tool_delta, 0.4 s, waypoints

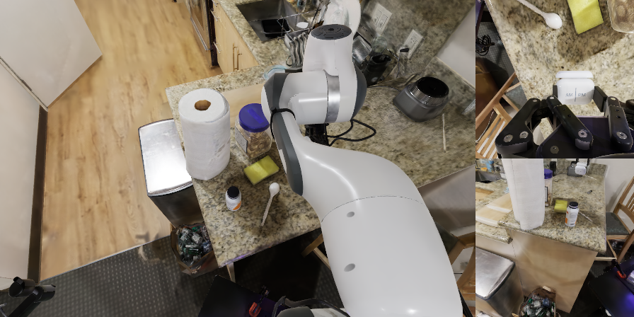R 218 590 424, 15 99 1, -13 1 99, 57. Camera 804, 0 85 53, 100 0 0

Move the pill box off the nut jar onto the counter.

R487443545494469482460
